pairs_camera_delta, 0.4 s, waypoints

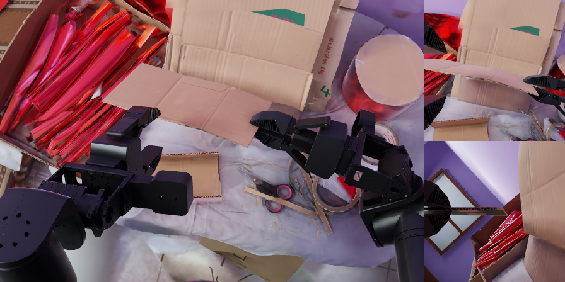R 76 -29 1001, -93 -34 13, -21 78 58, 3. L -91 -15 929, 31 -41 86, 1 91 42, 54. Camera 1177, 0 -20 -98

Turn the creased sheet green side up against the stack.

R: position x=-2 y=+2 z=-4 rotation rx=-4.2 ry=-1.7 rz=+1.2 grip=-3 | L: position x=+14 y=-5 z=+2 rotation rx=+0.8 ry=-3.3 rz=+4.1 grip=-1
